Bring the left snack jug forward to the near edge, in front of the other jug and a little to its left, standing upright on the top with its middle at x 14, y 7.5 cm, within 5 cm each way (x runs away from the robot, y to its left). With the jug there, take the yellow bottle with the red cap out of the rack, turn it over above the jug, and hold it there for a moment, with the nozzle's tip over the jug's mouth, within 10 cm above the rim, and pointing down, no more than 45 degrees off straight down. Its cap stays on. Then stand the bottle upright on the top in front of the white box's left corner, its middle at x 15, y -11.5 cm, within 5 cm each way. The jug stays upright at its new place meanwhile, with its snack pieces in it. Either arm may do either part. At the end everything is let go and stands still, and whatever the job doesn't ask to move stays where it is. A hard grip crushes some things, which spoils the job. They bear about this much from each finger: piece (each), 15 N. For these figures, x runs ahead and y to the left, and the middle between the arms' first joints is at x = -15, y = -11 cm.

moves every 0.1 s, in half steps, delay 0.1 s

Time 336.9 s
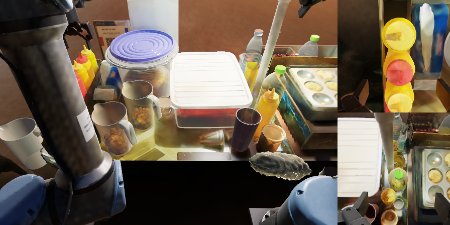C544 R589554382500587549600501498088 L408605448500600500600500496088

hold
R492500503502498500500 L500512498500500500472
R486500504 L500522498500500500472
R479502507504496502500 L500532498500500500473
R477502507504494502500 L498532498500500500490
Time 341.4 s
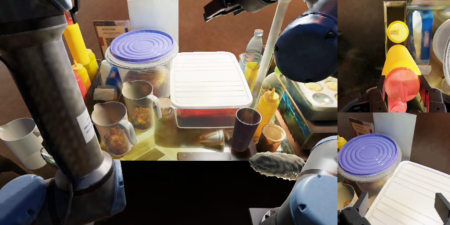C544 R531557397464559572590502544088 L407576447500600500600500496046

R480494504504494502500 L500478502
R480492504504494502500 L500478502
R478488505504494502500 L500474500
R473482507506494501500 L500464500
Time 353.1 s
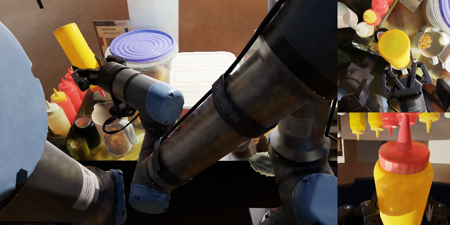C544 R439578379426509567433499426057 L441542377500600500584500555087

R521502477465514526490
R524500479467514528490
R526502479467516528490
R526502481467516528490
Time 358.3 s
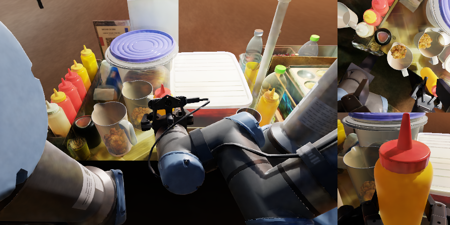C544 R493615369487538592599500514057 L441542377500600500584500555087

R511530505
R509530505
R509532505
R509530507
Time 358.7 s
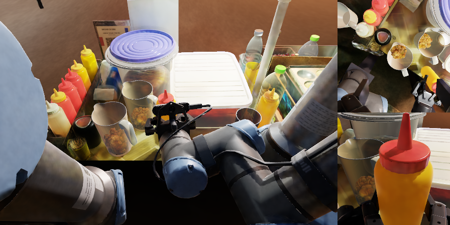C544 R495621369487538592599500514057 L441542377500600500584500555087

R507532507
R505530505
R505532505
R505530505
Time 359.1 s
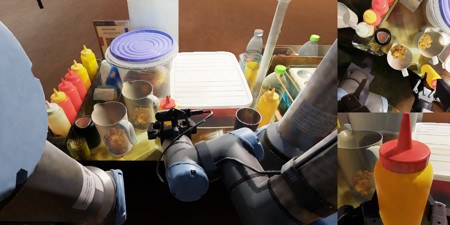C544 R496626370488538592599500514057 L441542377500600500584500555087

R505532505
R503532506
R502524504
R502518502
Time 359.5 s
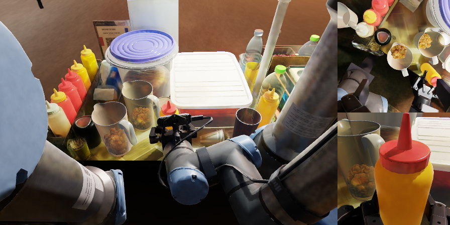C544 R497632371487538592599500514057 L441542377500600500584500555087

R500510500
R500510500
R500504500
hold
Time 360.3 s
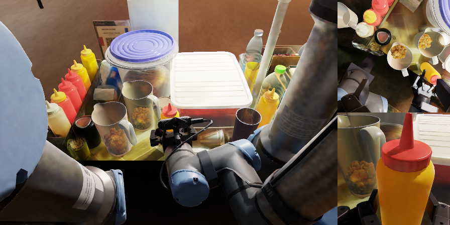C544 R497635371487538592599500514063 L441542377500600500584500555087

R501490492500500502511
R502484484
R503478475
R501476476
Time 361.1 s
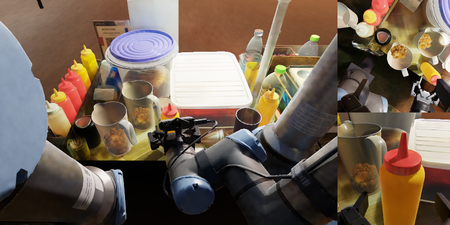C544 R498629365487537592599500514088 L441542377500600500584500555087

R502480480
R501480478
R502486486
R501492492
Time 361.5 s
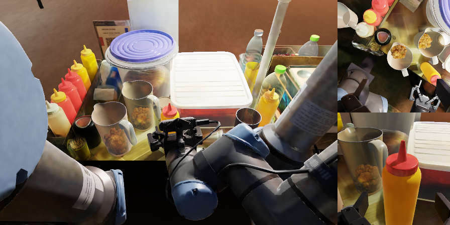C544 R498625362487537592599500514088 L441542377500600500584500555087

R500500500
hold
hold
hold
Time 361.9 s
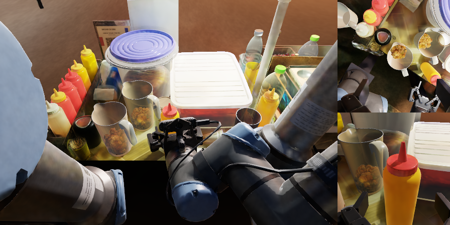C544 R498625361487537592599500514088 L441542377500600500584500555087

hold
hold
hold
hold
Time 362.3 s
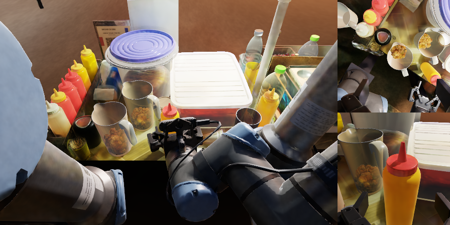C544 R498625361487537592599500514088 L441542377500600500584500555087

hold
hold
hold
hold
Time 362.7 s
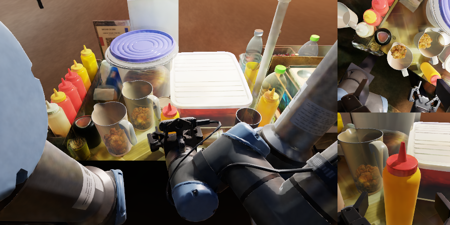C544 R498625361487537592599500514088 L441542377500600500584500555087

hold
hold
hold
hold
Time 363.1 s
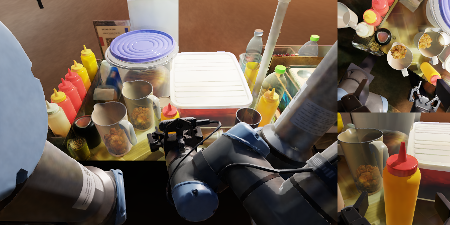C544 R498625361487537592599500514088 L441542377500600500584500555087

done
